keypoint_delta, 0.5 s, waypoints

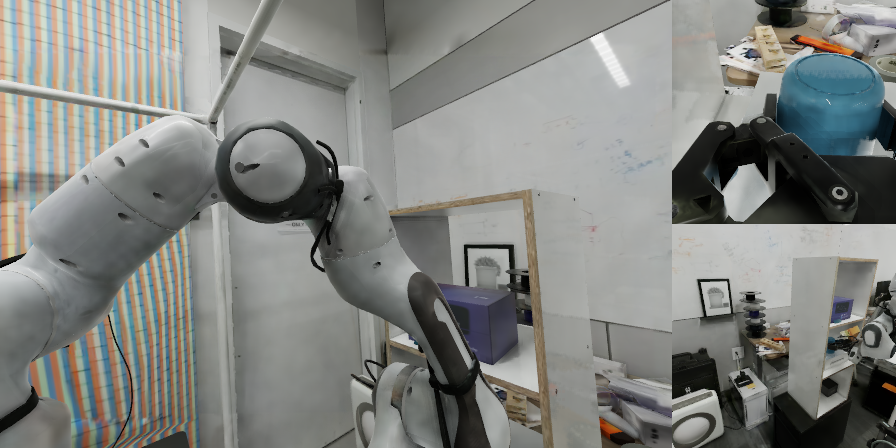R 277 415 580, 70 25 67, 69 -1 -72, 66. Camera 254, 0 -4 100, 100 6 0

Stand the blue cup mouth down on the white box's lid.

R511516505528500471473501528
